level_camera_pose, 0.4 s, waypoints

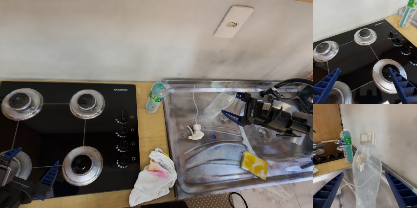R 419 581 326, -92 12 36, 37 0 93, 89. L -217 560 77, 24 56 79, 95 3 -31, 102. Camera 711, 19 88 44, 98 -21 0
R605645332408512536537500593089 L446640269524556579595503469102

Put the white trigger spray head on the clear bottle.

R617638319410532530524478594050
